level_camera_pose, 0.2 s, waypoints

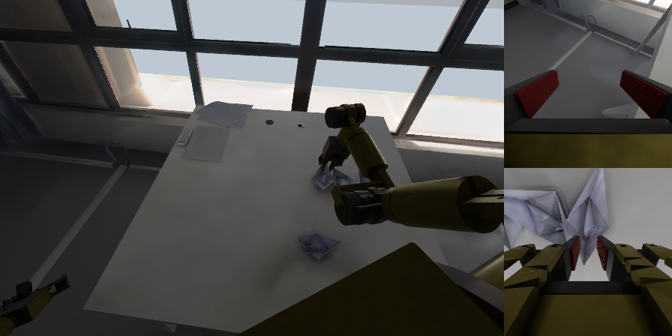R 329 743 733, 0 96 27, -100 -1 6, 26. L -624 778 264, -32 68 66, 91 1 42, 83. Base. Head -24 46. Camera 845, 0 71 70, 100 0 0
R582686433500596527400499506026 L344694316468568566591501542083 B500500500 E500500

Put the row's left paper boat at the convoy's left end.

R583693432499596527401497510027 E501500
